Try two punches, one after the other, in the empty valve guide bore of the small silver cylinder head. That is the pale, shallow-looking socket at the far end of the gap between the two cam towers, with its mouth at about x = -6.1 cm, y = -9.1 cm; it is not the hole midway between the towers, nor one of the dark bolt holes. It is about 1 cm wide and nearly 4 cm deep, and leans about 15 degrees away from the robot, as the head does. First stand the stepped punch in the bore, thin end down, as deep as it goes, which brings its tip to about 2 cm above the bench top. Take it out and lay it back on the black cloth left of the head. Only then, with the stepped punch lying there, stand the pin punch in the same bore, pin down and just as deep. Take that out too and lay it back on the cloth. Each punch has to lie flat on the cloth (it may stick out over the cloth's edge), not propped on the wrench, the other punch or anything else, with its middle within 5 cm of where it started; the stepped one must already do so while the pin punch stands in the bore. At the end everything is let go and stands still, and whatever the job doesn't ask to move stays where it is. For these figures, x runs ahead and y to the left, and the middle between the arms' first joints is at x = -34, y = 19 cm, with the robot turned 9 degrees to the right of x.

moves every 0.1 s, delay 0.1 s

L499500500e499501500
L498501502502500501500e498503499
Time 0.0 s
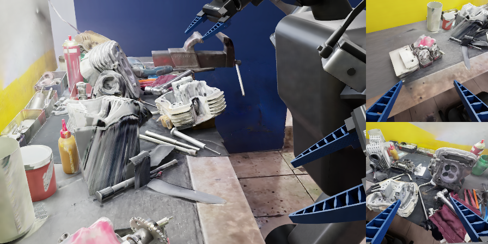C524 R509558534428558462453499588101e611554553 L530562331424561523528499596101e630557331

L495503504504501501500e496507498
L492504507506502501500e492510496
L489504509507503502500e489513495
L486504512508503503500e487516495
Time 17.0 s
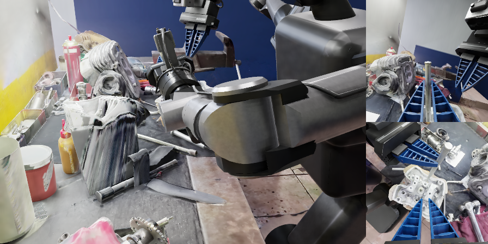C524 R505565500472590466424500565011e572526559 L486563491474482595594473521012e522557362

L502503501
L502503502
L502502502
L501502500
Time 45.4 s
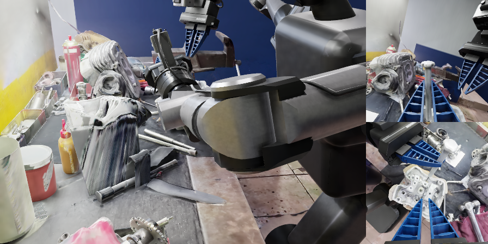C524 R505565500472590466424500565011e572526559 L485564492473484595593469521012e522556364

L503504502
L503504502
L503504502
L502504502
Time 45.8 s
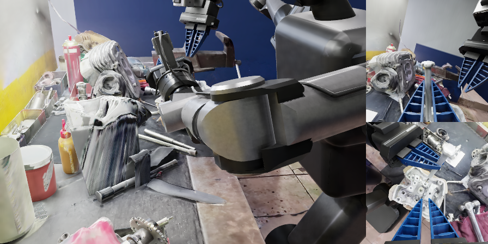C524 R505565500472590466424500565011e572526559 L486565493473483595593469521012e522557364

L502503502
L501503500
L501504500
L501505500
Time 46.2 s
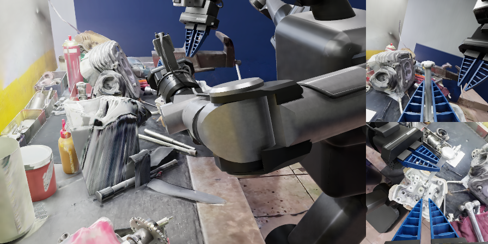C524 R505565500472590466424500565011e572526559 L486566493473484595593469521012e522558365

L502505500
L501503500
hold
hold
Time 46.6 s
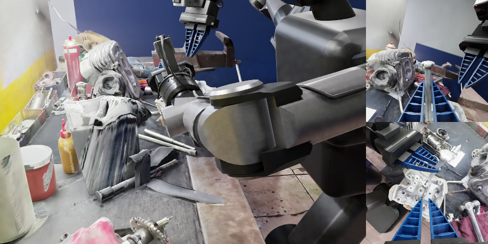C524 R505565500472590466424500565011e572526559 L487567493473484595593469521012e522559365

hold
L500502500
L501503500
L501504500
L501504500
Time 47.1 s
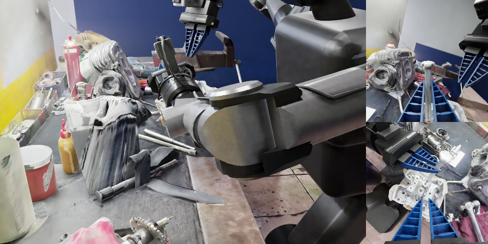C524 R505565500472590466424500565011e572526559 L487568494473484595593469521012e522559365

L501503500
L501504500
L501504500
L501505500
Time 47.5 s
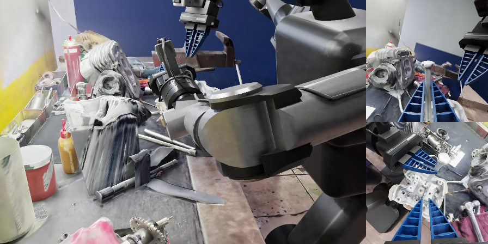C524 R505565500472590466424500565011e572526559 L487569494473483595593469521012e522560365

L501505500
L501507500
L501505500
L501504500
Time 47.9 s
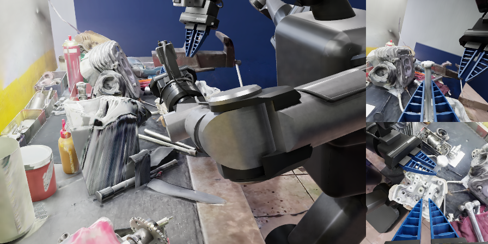C524 R505565500472590466424500565011e572526559 L488571494473483595593469521012e522561365

L501504500
L501505500
L500504500
L500503500
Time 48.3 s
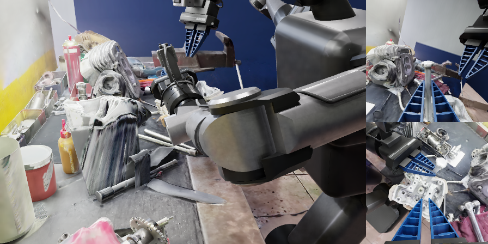C524 R505565500472590466424500565011e572526559 L488573494473484595593469521012e522562365

L501503500
L501504500
L501505500
L501505500
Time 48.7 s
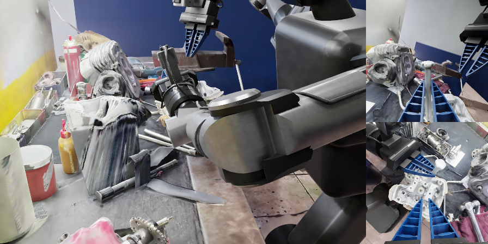C524 R505565500472590466424500565011e572526559 L489574494473483595593469521012e522562365

L501504500
L501504500
L501504500
L501505500
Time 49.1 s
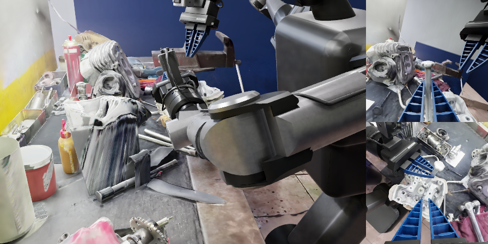C524 R505565500472590466424500565011e572526559 L489575494473484595593469521012e523563366

L501504500
L501504500
L501504500
L501505500
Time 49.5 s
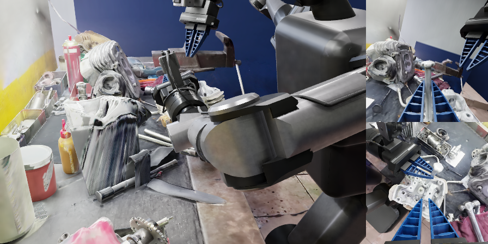C524 R505565500472590466424500565011e572526559 L490577494473483595593469521012e523564366

L501505500
L501505500
L501504500
L501504500
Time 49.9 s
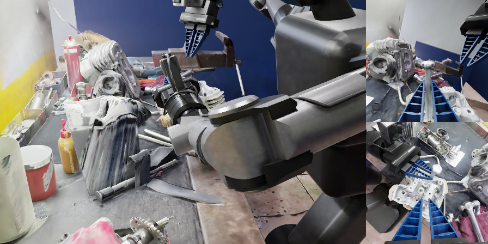C524 R505565500472590466424500565011e572526559 L490578494473483595593469521012e523565366

L501505500
L501505500
L501505500
L501505500
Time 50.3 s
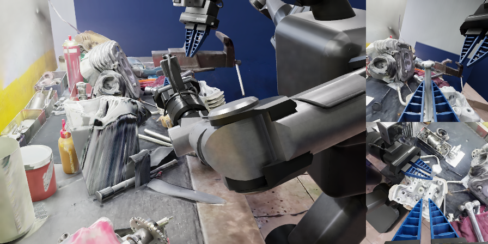C524 R505565500472590466424500565011e572526559 L490578494473482595593469521012e523566366

L501505500
L501505500
L500500500500500500490
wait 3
L500501500500500500540
L500501500500500500540
L500499500500500500531
L500498500500500500511
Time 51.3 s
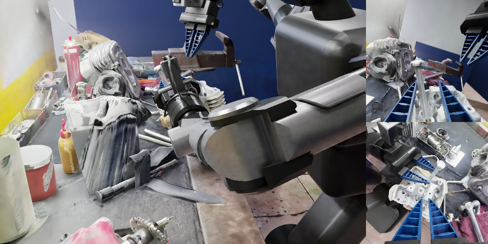C524 R505565500472590466424500565011e572526559 L490579494473483595593469521046e523566366

L500498500
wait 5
L499500501
hold
hold
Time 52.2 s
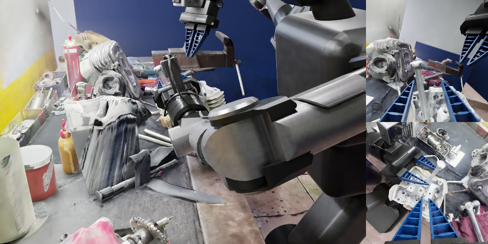C524 R505565500472590466424500565011e572526559 L490579494473483595593469521052e523566366

hold
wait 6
L500500500500500500460
L500499500500500500460
L500499500500500500463
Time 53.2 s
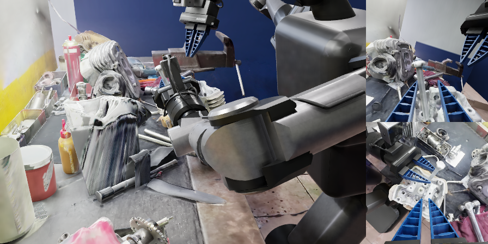C524 R505565500472590466424500565011e572526559 L490579494473483595593469521028e523566366

L500500500500500500482
L500500500500500500490
L500500500500500500490
L500500500500500500490
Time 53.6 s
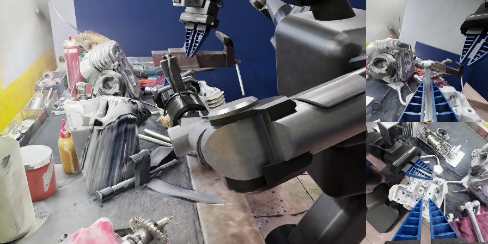C524 R505565500472590466424500565011e572526559 L490579494473483595593469521012e523566366

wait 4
L499495500
L497491500
L494482500
L493477500
L491471499
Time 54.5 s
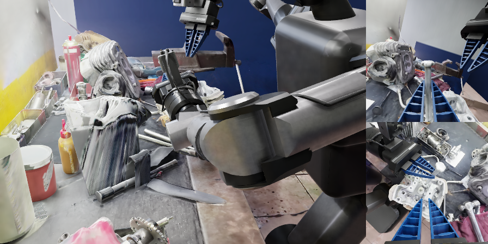C524 R505565500472590466424500565011e572526559 L489574494473483595593469521012e522563366

L491470499
L483467488
L478466476
L483478482
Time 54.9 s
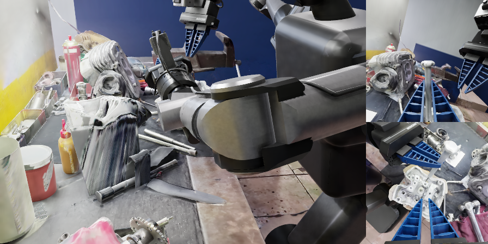C524 R505565500472590466424500565011e572526559 L482561489474483595592467520012e522555363

L494493495
hold
hold
hold
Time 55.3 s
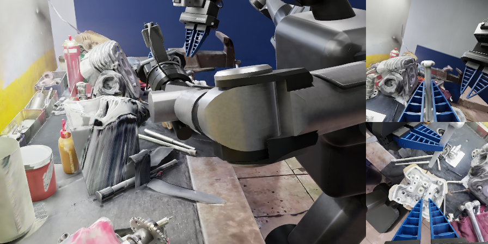C524 R505565500472590466424500565011e572526559 L481559488473483595593469521012e522551361

hold
L500499499499500499490e501497498
L501498496496500498490e502494493
L502497491493500497490e505490487
L503495486491500495490e508487482
L506496482488500495490e510484478
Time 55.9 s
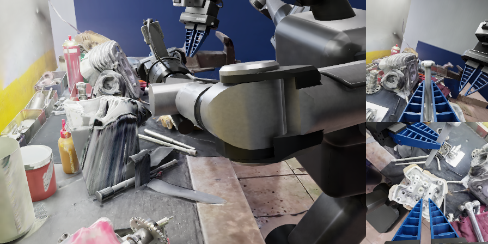C524 R505565500472590466424500565011e572526559 L481559485473494596591466524012e524548356

L509496477486499495490e513482476
L512497473485499495490e516481475
L514499470484498496490e517482475
L515501469483497497490e518482477
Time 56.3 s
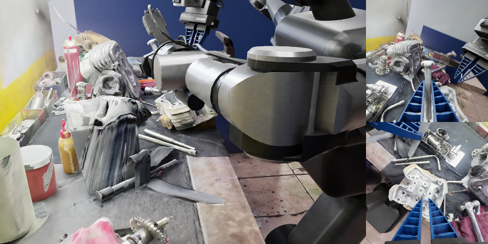C524 R505565500472590466424500565011e572526559 L485560476472515595588465532012e529542348

L513502469484497499490e518484480
L512502471487497500490e516487483
L510503476490497499490e513490487
L506502486494498500490e508494493
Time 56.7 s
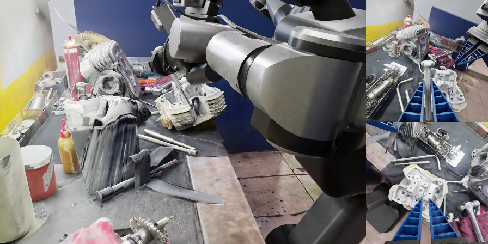C524 R505565500472590466424500565011e572526559 L490561463468536588586471543012e536536340

L502501494e503497497
L501500498
hold
hold
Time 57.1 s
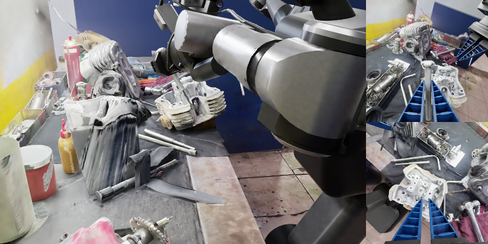C524 R505565500472590466424500565011e572526559 L491561461467538586585473545012e537534339

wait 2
L503507498496500499490
L506512498494499498490
L508512498494499498490
L506510499494500499490
L505510498494500498490
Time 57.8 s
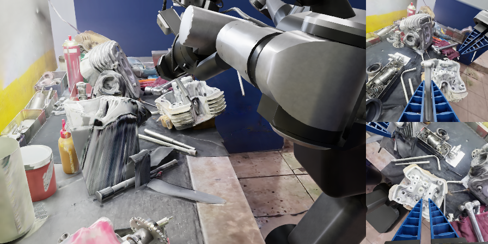C524 R505565500472590466424500565011e572526559 L493566460467546583584474548012e537532339

L506512498494500498490
L507513498494499498490
L508513499493500498490
L507513499493500498490
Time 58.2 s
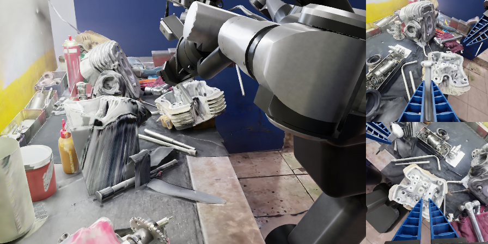C524 R505565500472590466424500565011e572526559 L496571459468554578582476551012e536531341

L504507499496500499490
L504508499496500499490
L505512498494499498490
L507514498493500498490
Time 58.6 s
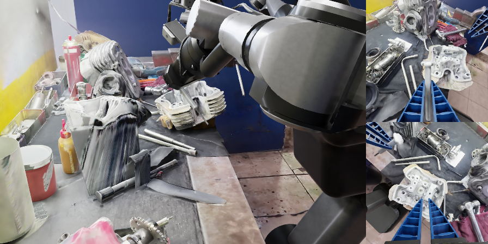C524 R505565500472590466424500565011e572526559 L498576458469562572581478554012e535529343

L507513498493500498490
L507513499493500498490
L507513499493500498490
L506513498493499497490
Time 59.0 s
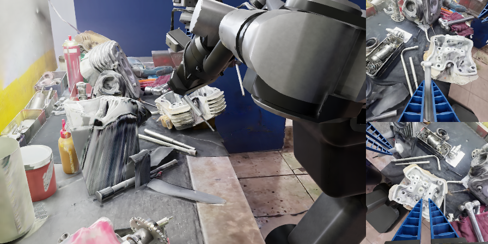C524 R505565500472590466424500565011e572526559 L501581457471570565580481556012e533527347

L505513498493499497490
L505513499494500498490
L506513499494500498490
L505513498493499498490
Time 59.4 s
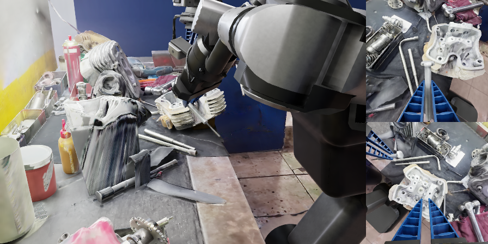C524 R505565500472590466424500565011e572526559 L503587456473577558579483559012e531526351

L504513498493499498490
L505514499493499498490
L505514499493499497490
L504513499493500498490
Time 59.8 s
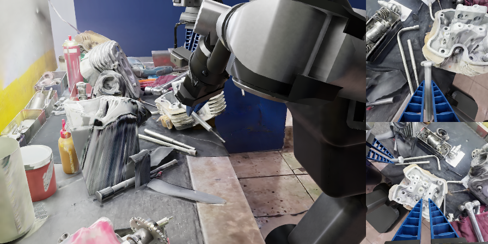C524 R505565500472590466424500565011e572526559 L505592455474582551578486561012e529525356

L503513498493500498490
L503514499493499498490
L503514499493499498490
L503514499493500498490
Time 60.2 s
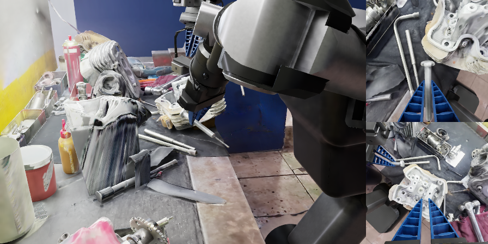C524 R505565500472590466424500565011e572526559 L507598455477588542577490563012e526525361

L503513499494499498490
L502514500494499498490
L500515500493500497490
L500514500493500497490
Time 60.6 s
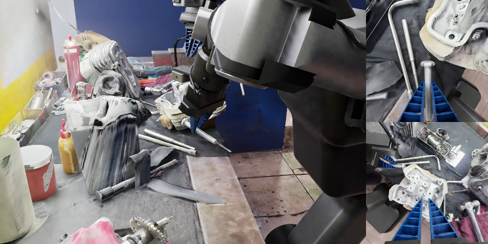C524 R505565500472590466424500565011e572526559 L508603454479592533576494565012e524525368

L500513501494499498490
L500509501496499499490
L497506502
L495505504
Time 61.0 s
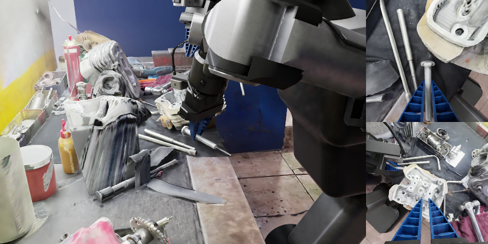C524 R505565500472590466424500565011e572526559 L508608455481595527575496566012e522526373

L495505506
L495505506
L495505505
L496505504
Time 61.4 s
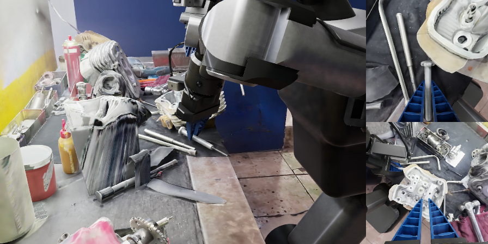C524 R505565500472590466424500565011e572526559 L506609457481595526575497566012e522527376

L497505503
L498503502
L497502502
L497502503
